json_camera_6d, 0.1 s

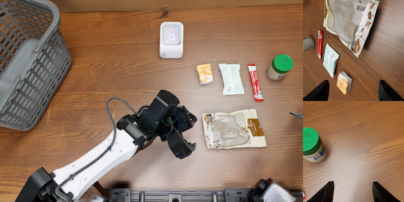R 518 -19 770, 34 -43 83, 91 37 -18, 44. L 111 67 791, 68 2 74, -65 49 58, 51. Camera 915, -5 -33 -94
{"right": {"position": [0.518, -0.019, 0.770], "rotation": [0.228, -0.821, -0.523, 0.911, 0.370, -0.183], "gripper": 0.044}, "left": {"position": [0.111, 0.067, 0.791], "rotation": [0.349, 0.872, -0.344, -0.649, 0.490, 0.582], "gripper": 0.051}}

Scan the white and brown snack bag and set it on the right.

{"done": true}
